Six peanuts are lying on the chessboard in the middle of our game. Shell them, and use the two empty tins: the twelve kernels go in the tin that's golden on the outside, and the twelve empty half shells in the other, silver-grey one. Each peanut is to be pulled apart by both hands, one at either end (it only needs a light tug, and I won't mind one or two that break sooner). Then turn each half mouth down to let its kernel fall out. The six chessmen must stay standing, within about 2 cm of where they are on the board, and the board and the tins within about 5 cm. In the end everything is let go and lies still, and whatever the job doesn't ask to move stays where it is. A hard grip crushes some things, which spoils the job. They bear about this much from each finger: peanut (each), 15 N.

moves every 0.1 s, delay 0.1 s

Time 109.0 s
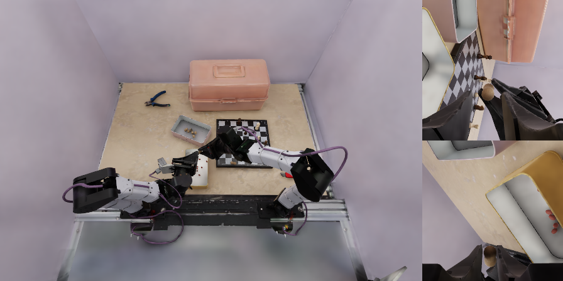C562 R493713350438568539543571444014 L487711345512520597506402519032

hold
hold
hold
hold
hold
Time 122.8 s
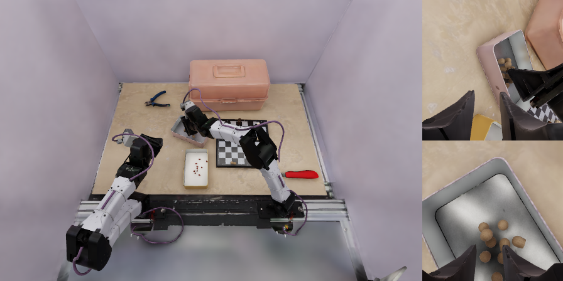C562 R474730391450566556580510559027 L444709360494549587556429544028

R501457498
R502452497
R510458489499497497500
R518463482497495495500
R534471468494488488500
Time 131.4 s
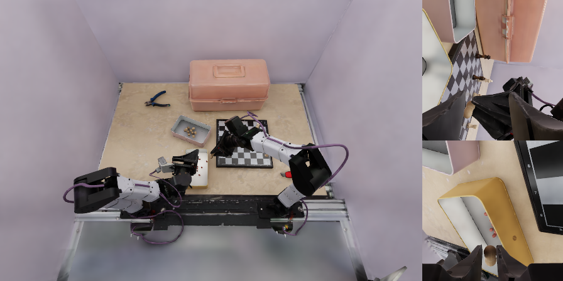C562 R505720351445580526566560455014 L487711346512520597506402519047

R474472523502532521500
R479472516504519516500
R482473508505510512500
R483475500505504509500
R483477495505500507500
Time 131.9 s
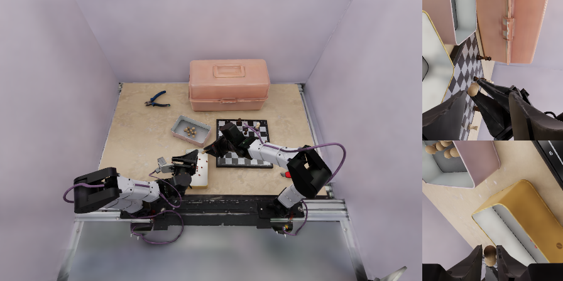C562 R499718354444574537546565440014 L487711346511520597506402519047

R483479493505499506500
R484479493505498506500
R486479495506499506500 L500500500500500500495
R488479497506499506500 L500500500500500500495
R490479500506500506500 L501500500500500500494
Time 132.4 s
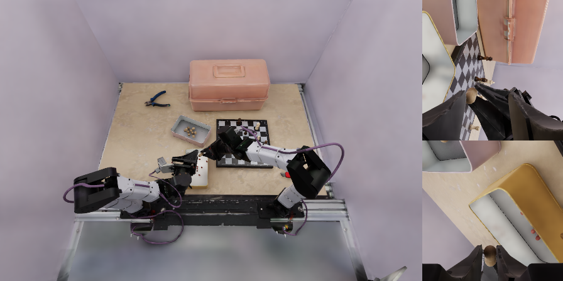C562 R496718350442574535548565441014 L487712346511520597507402519043

R491480501505501506500 L501500500500500499494
R492480501505501506500 L501499500500500499495
R492480501505500506500 L501499500500500499494
R492480501505500506500 L501499500500500499494
R492480501505500506500 L501499500500500499495
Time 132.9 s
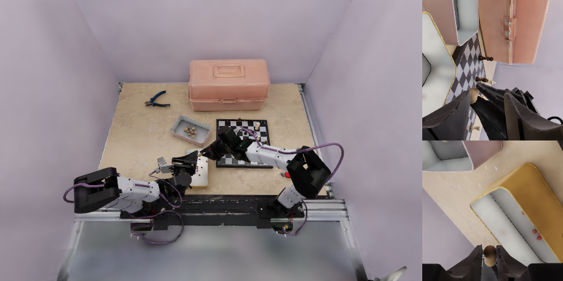C562 R496718350442573536547566441014 L486712346511520597507402519034

R492482500504500506500
R493485500503500505500
R493489500502499504500
R498497500
R501502501
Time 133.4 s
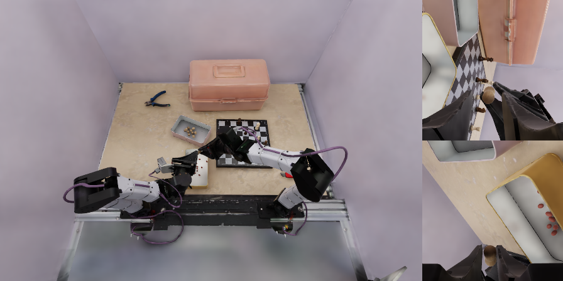C562 R493712351438568540543571445014 L486712346511520597507402519032

R502504501
R502504501
R502504501
R502504501
R501504501
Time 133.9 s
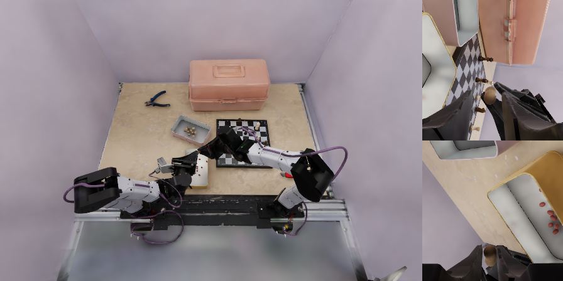C562 R493712350438568539543571445014 L486712346511520597507402519032

R501504500
R501504500
R501503500
R501503500
R500503500
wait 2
R499498501
R499497501
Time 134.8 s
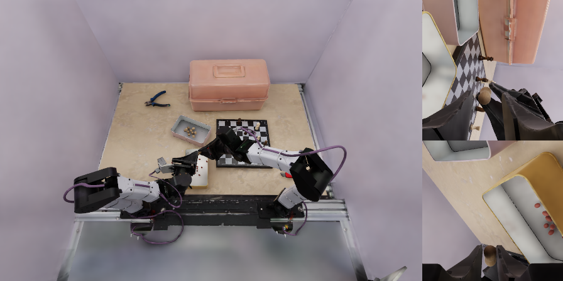C562 R493714350439569538544570444014 L487712346511520597507402519032

R499497501
R499497501 L500500499500500500495
R499497501 L500501499500500500495
R499498501 L500501499500500500494
L499501500500500500494
L498501500500500500494
L498501500500500500494
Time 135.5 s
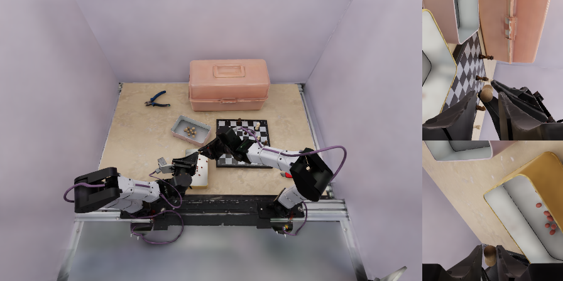C562 R493713350439569538544570444014 L487712346512520597507402519022

L498501500500499500494
L498501500500499500494
L498501500500500501494
L498501500500500501494
L498501500500500501495
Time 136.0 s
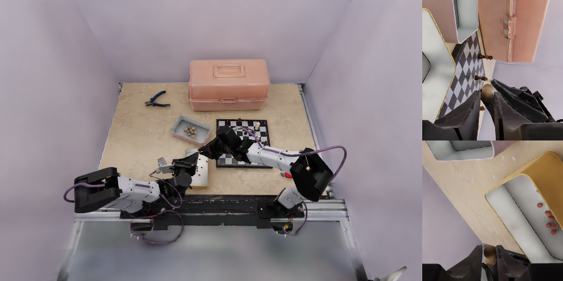C562 R493713350439569539544570444014 L487712346512520597506402519014

L498501500
L498501500
L498501500
R502500502500501500500 L498501499500500500507
R504501504 L498501498
R508501509500503500500 L497501497
R513501514500505500500 L496500497
R517501520500507500500 L495501497
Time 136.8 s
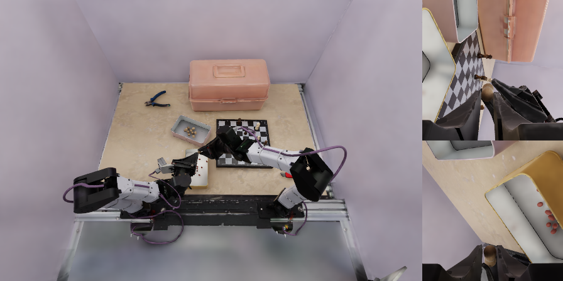C562 R494713351439569539543570444014 L487711345512520597506402519014

R520501522500509500500 L495501496
R520501521500508500500 L495502497500500504500
R519501520500508500500 L495503498500501505500
R519501519500508500500 L495505499499510516500
R517501518500507500500 L495508499497519526500
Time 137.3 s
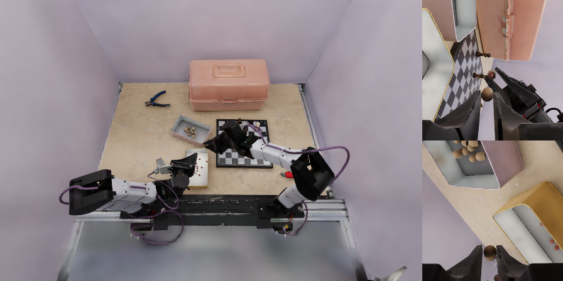C562 R501713361443569545537570439014 L485711344516520597509402519014

R514501514500506500500 L496511499496532541500
R511500511500505500500 L498519497495542553500
R507500506 L503530492493552565500
R504501504 L509534487490559570500
R503501502 L511534482489561567500
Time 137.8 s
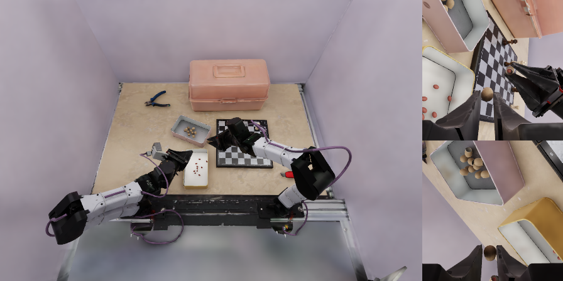C562 R504713363445569547535570438014 L481711348533536587559420511014

R503500502 L508535479489559563500
R503500502 L504533478491550550500
R503500502 L501527482493540538500
R503501502 L499514488497526523500
R503501502 L500504495499515512500
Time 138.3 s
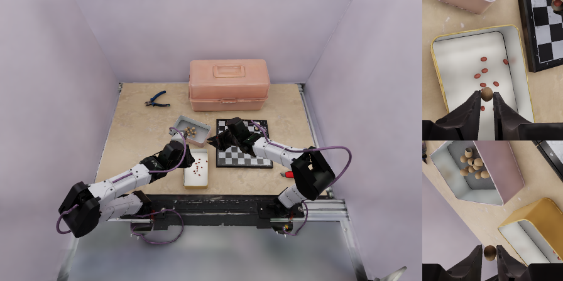C562 R504713364445569547535570438014 L483723343541570558591466477014

R502501502 L501492499501508505500
R501501501 L503482502501505502500
L504474505502504500500
L505468506502503499500
L504471518502501500500
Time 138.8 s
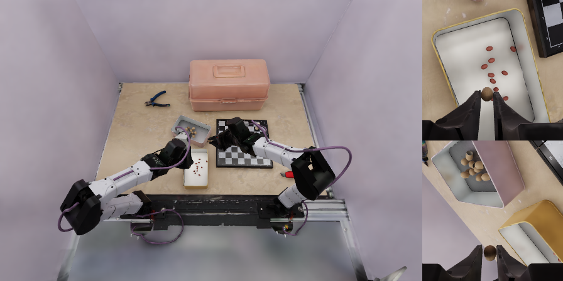C562 R504713364446569548534570438014 L482720342540573555591471471014

L503475529501499501500
R495500494 L502483551501497503500
R490500489 L502492564501497505500
R478501477501498499500 L503495577501497506500
R468500466503497499500 L505493585503497505500
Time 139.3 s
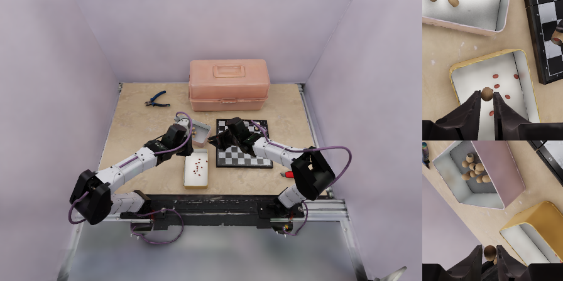C562 R503713363447569549534570437014 L481717359532577556595476479014

R459501457512489494500 L508491589505497503500
R459501457520483489500 L507493588506497503500
R464502465533475483500 L506502575505498503500
R469505472543468478500 L505509564505498503500
R480511484551462473500 L503516543504499502500
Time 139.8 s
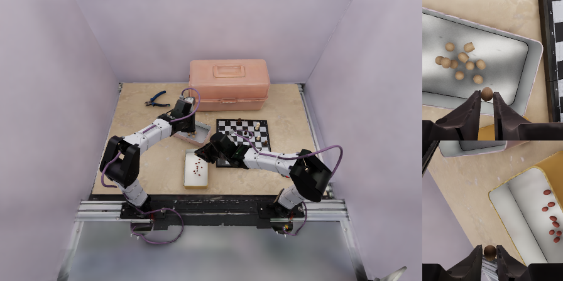C562 R487713346441563550553577466014 L482720388524578558597482485014

R489516492556458470500 L502519528504500501500
R496516500558455468500 L501518519505500500500
R497513502560453469500 L502518516506501499500
R495510502558453471500 L500519512505500500500
R493509498554454472500 L499519510503500500500
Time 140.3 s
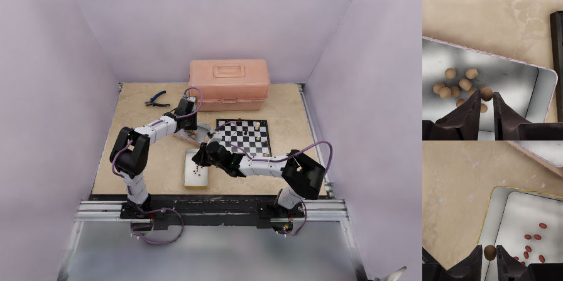C562 R486720344434551555575551543014 L483729393524577559597482484014

R492509496544461477500 L499511510503500500500
R491508495535467482500 L499505511504500500500
R492508494523477489500 L499501510503500500500
R493508493514484494500 L499502508
R493506492508490497500 L498503507
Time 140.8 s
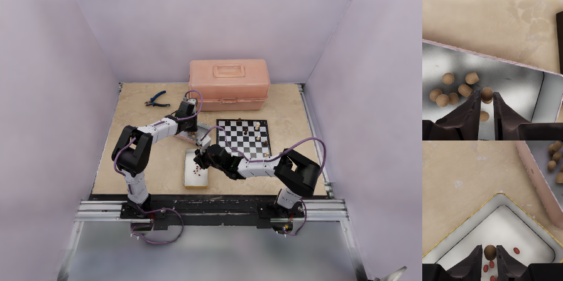C562 R486723346427546551562513578014 L483731394524577560597482484014

R494504492504492499500 L498503507
R494503492503494500500 L498502506
R494503492502494500500 L499500505
R495504492501495499500 L500498504
R495504492501495499500 L501497503
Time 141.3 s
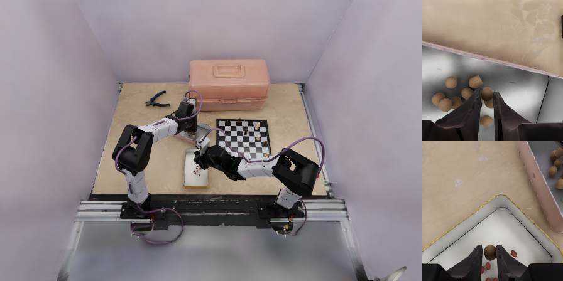C562 R486723346426544550560510580014 L483732395523577560597483484014

R495504492500495499500 L501498502
R496502494500496500500 L501498502
R498501497 L501498502
L501498501
L501498501
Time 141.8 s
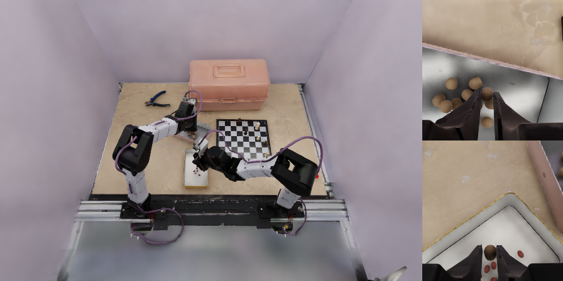C562 R484724344424544547556509582014 L483732395523576560597483484014

L501497501
L501497501
L501498501
hold
hold
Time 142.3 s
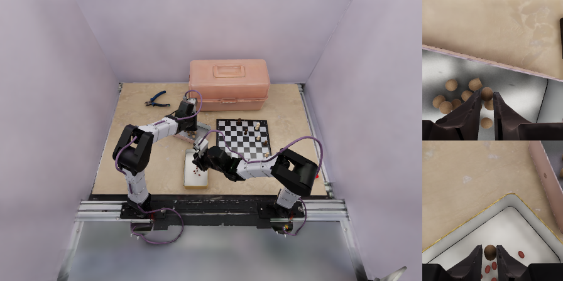C562 R484724344424544547556509582014 L483732395523576561597483484014

hold
L500500499500500500514
L500500500500500500514
L500500500500500500511
hold
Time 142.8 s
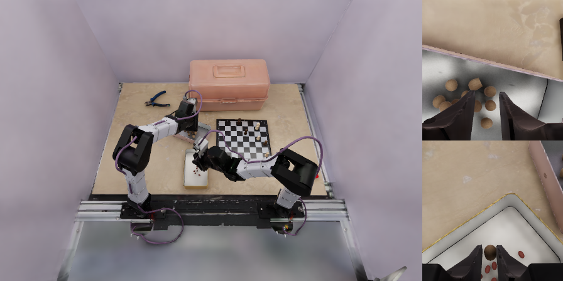C562 R484724344424544547556509582014 L483732395523576561597483484027

hold
hold
R501496500 L500493500
R501492500 L500486499
R501483500 L500470499
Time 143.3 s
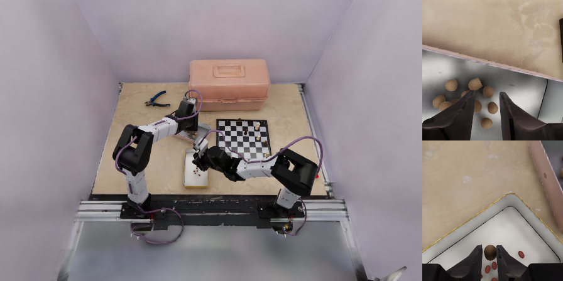C562 R484724344424544547556509582014 L483731396523576561597483484027

R500474500 L499458498
R500466501 L499446496
R496457502 L498438494
R495461504502501503500 L493443488501498498500
R496470503 L488453483500495497500
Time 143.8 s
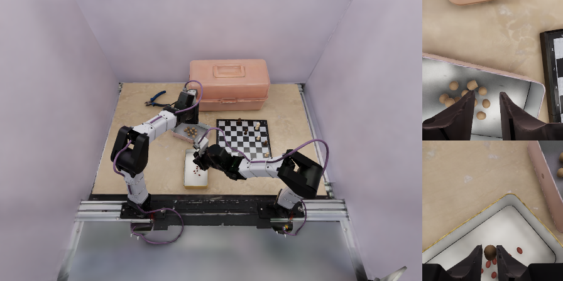C562 R485718343424545547556509582014 L484715399524574563597482484027

R499480515499503500500 L474473468501487492500
R500484528497505498500 L462485460503479486500
R499482551495510497500 L447495448506469478500
R501487569493513494500 L441492448511462473500
R505498578490516491500 L441488452515457469500
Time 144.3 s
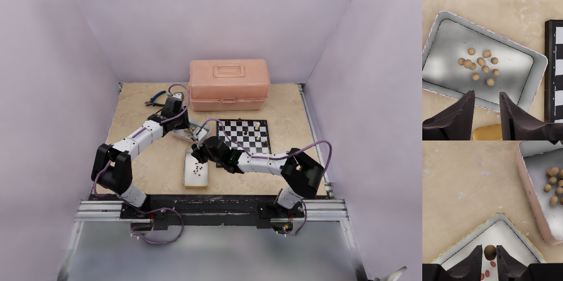C562 R483713355429547552562509578014 L469711381518570569595471506027

R508505578488516489500 L442486455518455467500
R509512571487515489500 L446490460517457467500
R509516565487514490500 L448496462515460469500
R510523547488511492500 L461500472510469476500
R510527533490509493500 L471505480506477481500
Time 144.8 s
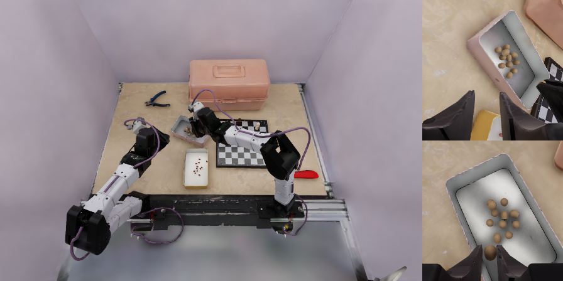C562 R483717385445560558577510563014 L448707363500550587568436537027

R509529515493505495500 L485508489501486488500
R505525508496503498500 L491514492498492493500
R502519505 L496517494496495497500
R502516506 L497516495496497498500
R502513505 L498516495496498499500
